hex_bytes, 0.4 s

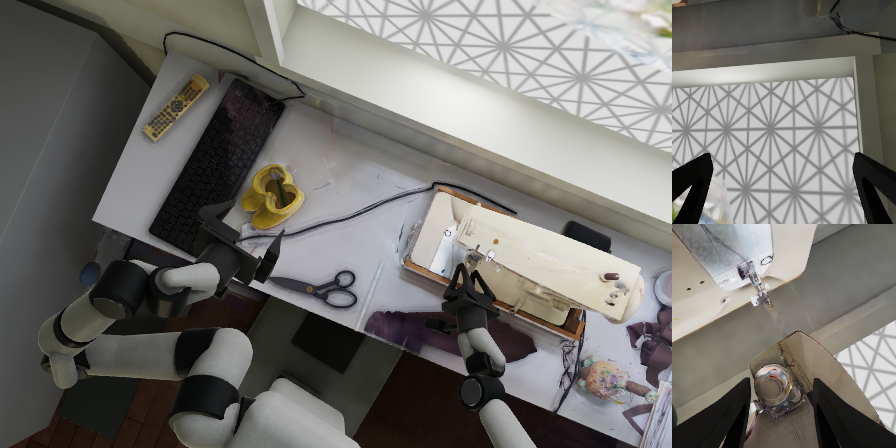R 275 1155 5, 6 48 87, -80 -50 33, 38. L -123 900 86, 42 62 66, -85 0 53, 89. Camera 1349, 1 100 9, 100 -1 0

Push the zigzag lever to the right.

80B80F6E795D833697FFF800800800800800800022
